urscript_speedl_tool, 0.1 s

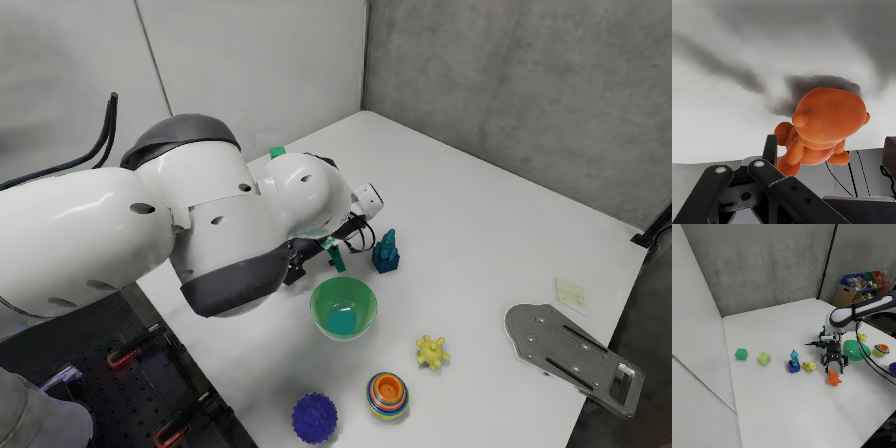R -158 710 564, -77 61 -20, 24 -1 -97, 77. Camera 750, 2 69 72, 100 -2 0

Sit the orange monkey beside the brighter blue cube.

speedl(in_tool([-0.002, 0.002, 0.007, 0.00, 0.00, 0.00]), a=5)
rq_move(31)
